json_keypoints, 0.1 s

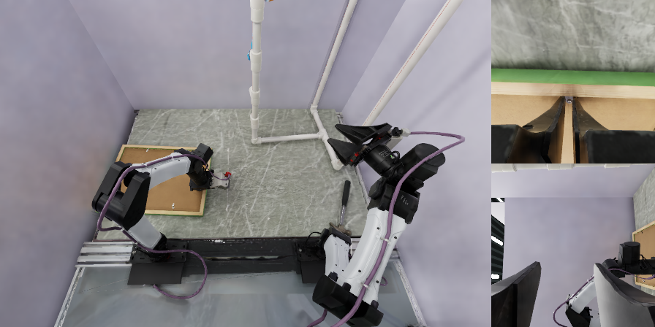R 230 -256 422, 86 50 -1, -1 0 -100, 52. L 254 176 26, 1 -19 -98, -100 4 -2, 7. Camera -123 6 855, 52 -3 -86, -2 -100 2
{"right": {"points": [126.6, -316.3, 423.0, 230.8, -256.0, 457.8, 229.9, -256.0, 385.4]}, "left": {"points": [251.9, 198.7, 143.5, 240.0, 176.4, 25.4, 267.1, 175.3, 26.0]}}

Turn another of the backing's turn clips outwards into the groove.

{"right": {"points": [126.5, -316.1, 422.9, 230.7, -255.8, 457.9, 229.8, -255.8, 385.4]}, "left": {"points": [249.2, 199.9, 134.9, 226.7, 178.8, 17.2, 266.7, 176.9, 16.7]}}
